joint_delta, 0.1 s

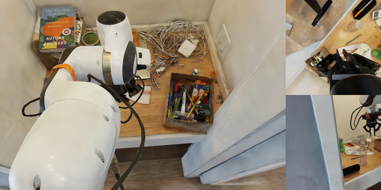R joints -1 17 -2 -106 -5 120 41, 609 -51 236, -7 -5 -100, 67 74 -8, 24. Camera 235 -110 943, 46 1 -89, 1 -100 0

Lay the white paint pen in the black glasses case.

R465531499534513497397499
